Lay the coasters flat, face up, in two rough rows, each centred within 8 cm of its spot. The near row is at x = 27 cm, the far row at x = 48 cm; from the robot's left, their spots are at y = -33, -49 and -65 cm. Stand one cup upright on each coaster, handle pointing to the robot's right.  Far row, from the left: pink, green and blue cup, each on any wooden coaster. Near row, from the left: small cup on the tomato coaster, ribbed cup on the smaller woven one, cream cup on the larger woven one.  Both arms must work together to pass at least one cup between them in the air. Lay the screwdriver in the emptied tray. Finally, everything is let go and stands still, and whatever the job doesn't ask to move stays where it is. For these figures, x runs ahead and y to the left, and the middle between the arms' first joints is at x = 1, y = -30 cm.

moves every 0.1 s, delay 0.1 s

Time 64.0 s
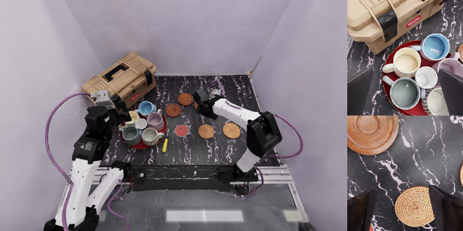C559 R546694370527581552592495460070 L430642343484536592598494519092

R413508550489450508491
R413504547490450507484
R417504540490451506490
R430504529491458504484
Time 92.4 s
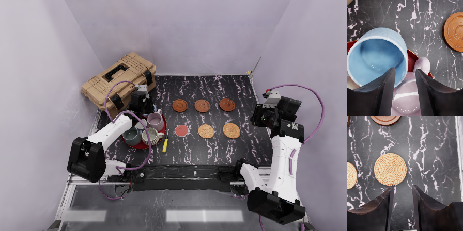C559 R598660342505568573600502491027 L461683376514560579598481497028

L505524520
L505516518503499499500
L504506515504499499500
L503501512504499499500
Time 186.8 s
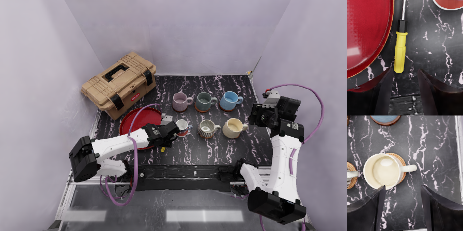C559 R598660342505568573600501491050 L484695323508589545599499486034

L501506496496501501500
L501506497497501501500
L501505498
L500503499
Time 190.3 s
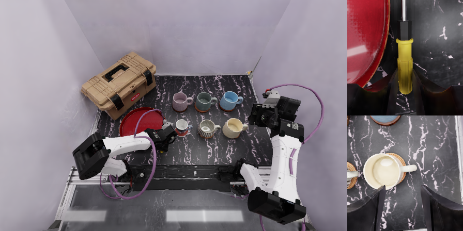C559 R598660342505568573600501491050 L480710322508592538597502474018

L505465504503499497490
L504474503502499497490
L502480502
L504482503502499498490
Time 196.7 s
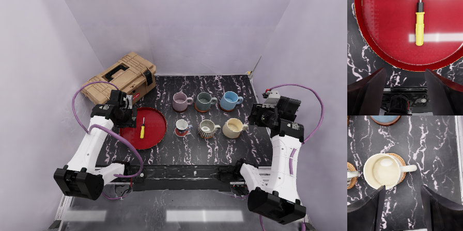C559 R598660342505568573600501491050 L437673339500591540600500501055

hold
hold
hold
hold
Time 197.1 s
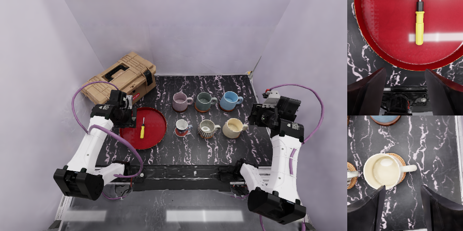C559 R598660342505568573600501491050 L437673339500592540600500501055

hold
hold
hold
hold
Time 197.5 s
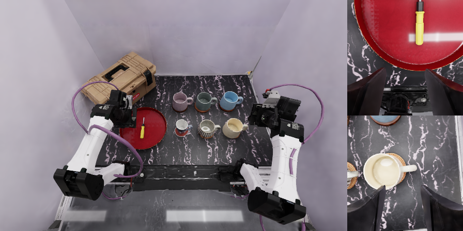C559 R598660342505568573600501491050 L437673339500592540600500501055

hold
hold
hold
hold
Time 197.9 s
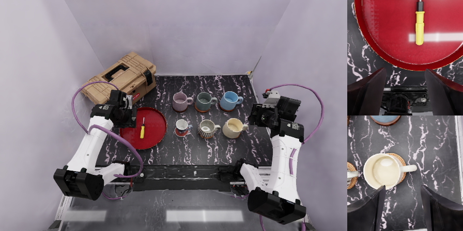C559 R598660342505568573600501491050 L437673339500592540600500501055

hold
hold
hold
hold
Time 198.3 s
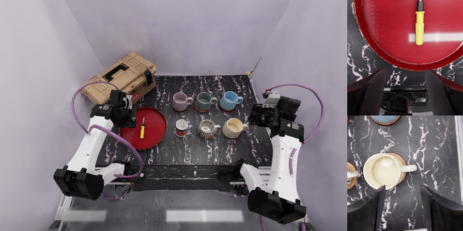C559 R598660342505568573600501491050 L437673339500592540600500501055

done
